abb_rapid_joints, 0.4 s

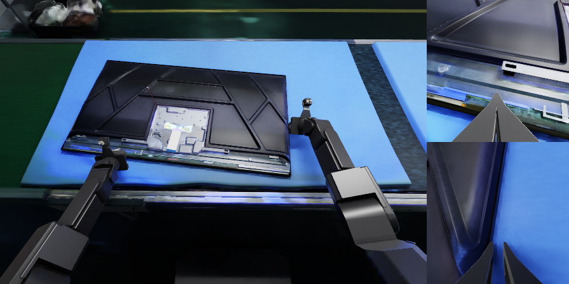R joints -40 12 19 -44 -33 0 46, 639 -225 47, 57 18 -80, 4 -98 -19, 12. L joints 16 -48 -32 70 58 9 -13, 504 470 59, 82 8 -56, 10 -100 1, 0. Camera 141 98 806, 48 1 -88, 1 -100 0
T_ROB_R: MoveAbsJ [-40.2,12.4,19.1,-44.0,-32.9,0.3,45.8], vmax, fine, tool0;
T_ROB_R: g_MoveTo 11.9;
T_ROB_L: MoveAbsJ [16.4,-48.4,-32.5,69.6,58.2,9.5,-12.8], vmax, fine, tool0;
T_ROB_L: g_MoveTo 0.0;

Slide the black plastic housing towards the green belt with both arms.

T_ROB_R: MoveAbsJ [-39.9,10.0,20.0,-45.2,-32.8,0.4,46.0], vmax, fine, tool0;
T_ROB_R: g_MoveTo 15.1;
T_ROB_L: MoveAbsJ [16.7,-48.7,-32.4,67.9,58.9,8.0,-13.2], vmax, fine, tool0;
